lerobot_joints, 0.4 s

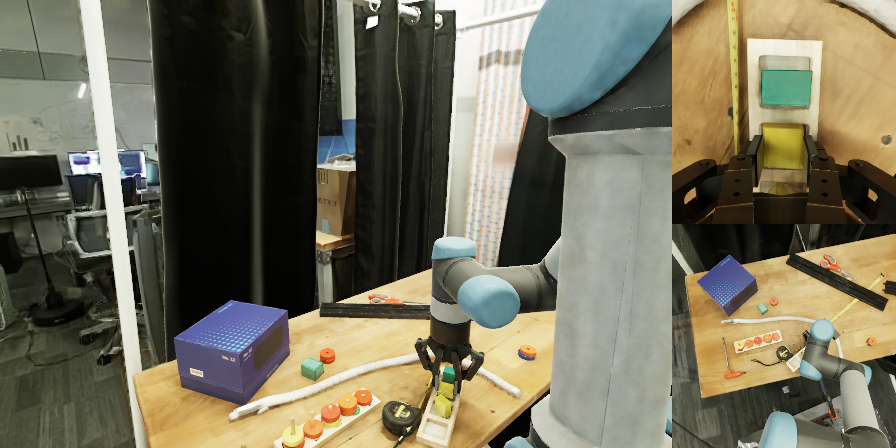R joints -218 -86 141 -145 -90 32, 364 -114 36, 0 -1 -100, -94 -35 0, 28. Camera 53 473 536, 71 -66 -25, -69 -73 -3
{"j1.pos": -217.9, "j2.pos": -85.7, "j3.pos": 140.9, "j4.pos": -145.4, "j5.pos": -90.0, "j6.pos": 31.9, "grip.pos": 33}

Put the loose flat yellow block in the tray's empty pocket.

{"j1.pos": -217.8, "j2.pos": -85.5, "j3.pos": 141.0, "j4.pos": -145.4, "j5.pos": -90.0, "j6.pos": 31.6, "grip.pos": 49}
